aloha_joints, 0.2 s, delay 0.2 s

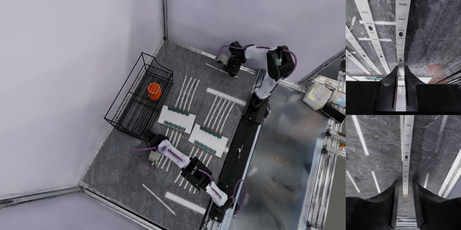R joints -40 97 52 -38 -6 -40, 207 -482 15, 16 1 -99, 2 -100 -1, 23. L joints -16 133 103 -57 9 -110, 433 116 18, 0 -18 -98, 100 7 -2, 8. Camera 305 291 1142, 12 -28 -95, -91 -42 1
[-0.283, 2.321, 1.799, -0.993, 0.164, -1.927, 0.10, -0.695, 1.700, 0.910, -0.667, -0.110, -0.706, 0.29]

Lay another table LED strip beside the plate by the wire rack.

[-0.283, 2.321, 1.799, -0.991, 0.166, -1.922, 0.00, -0.695, 1.701, 0.910, -0.667, -0.112, -0.708, 0.26]
